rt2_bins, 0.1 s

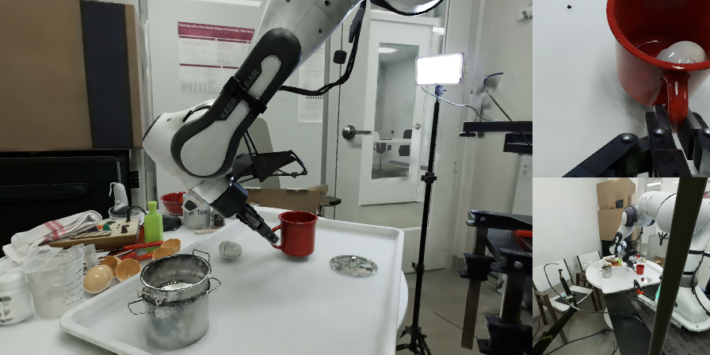R 586 -113 56, -51 -49 -71, -70 71 1, 13. Camera 330 511 309, 39 -90 -17, -92 -40 0

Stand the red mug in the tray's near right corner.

0 128 142 140 141 125 138 254
